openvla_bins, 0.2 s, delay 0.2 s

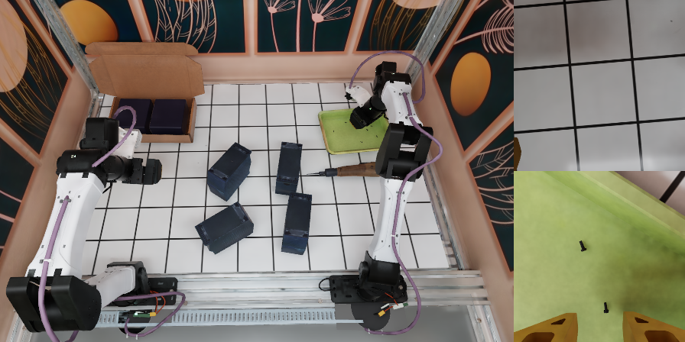R 343 -166 1127, -15 28 95, 80 -53 29, 23. L -313 -1 866, 3 5 100, 100 6 -4, 91. Camera 939, 0 -49 -87

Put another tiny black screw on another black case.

128 127 127 128 128 128 65 128 128 128 128 128 128 252
